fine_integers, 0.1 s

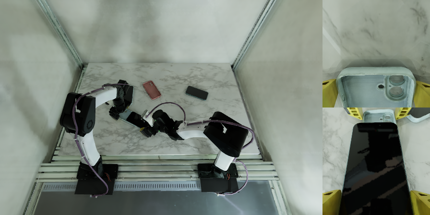R 243 69 55, 38 69 -61, 87 -50 -2, 72. L 340 228 13, 4 9 -99, 86 -52 -2, 76. Camera -110 -8 851, 50 -1 -87, -1 -100 1
24258,6913,5542,-21449,-12308,-10389,7156,33958,22843,1332,-26792,-15108,-1209,7564

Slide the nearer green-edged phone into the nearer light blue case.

25524,8167,5282,-21440,-12296,-10672,5713,33856,22853,212,-26999,-14917,-1151,6772
